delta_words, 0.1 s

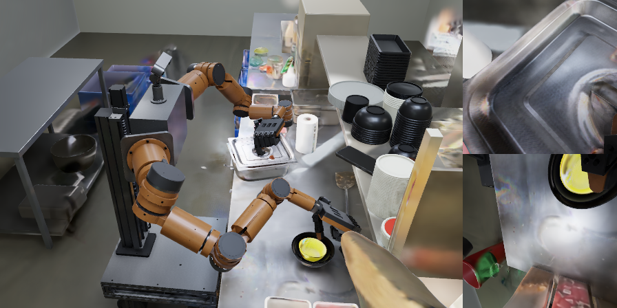R 369 1144 1079, -33 94 -10, -70 -17 69, 76, tips -96 -68 154, -120 -145 155, -98 -166 151, -37 -90 42, -19 -109 34. L 170 1217 1803, 6 100 -3, 14 -4 -99, 0, tips -101 84 139, -95 110 136, -45 73 87, -37 90 43, -19 109 34. Base. Camera 1324, 0 56 83, 100 0 0

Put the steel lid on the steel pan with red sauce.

R right 0 tipaway 0 close 1t500499499i500500500m500500500r500500500l500500500 L left 1 up 16 tipaway 0m500500500r500500500l500500500
